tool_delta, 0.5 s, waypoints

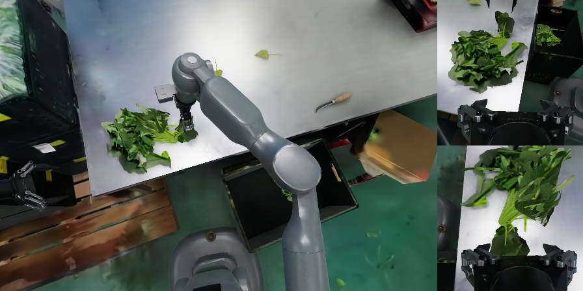R -126 774 327, -21 98 -2, -32 -5 95, 101. L -465 682 78, 48 84 24, 49 -3 -87, 100. Camera 899, 2 96 28, 100 -2 0

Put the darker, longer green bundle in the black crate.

R501486576504500504501 L500500500500500500501
